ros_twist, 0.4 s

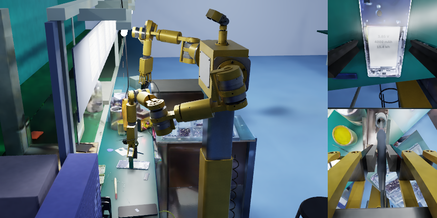R 330 -406 263, 7 -11 -99, -70 -72 3, 17. L 420 92 14, 0 1 -100, -22 -98 -1, 89. Camera 428 1713 912, -10 -93 -34, -99 10 0

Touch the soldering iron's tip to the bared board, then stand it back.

right_twist: {linear: {x: 0.006, y: -0.007, z: -0.011}, angular: {x: 0.01, y: 0.00, z: -0.01}}
right_gripper: {position: 0.002}
left_twist: {linear: {x: 0.000, y: 0.000, z: 0.000}, angular: {x: 0.00, y: 0.00, z: 0.00}}
left_gripper: {position: 0.091}
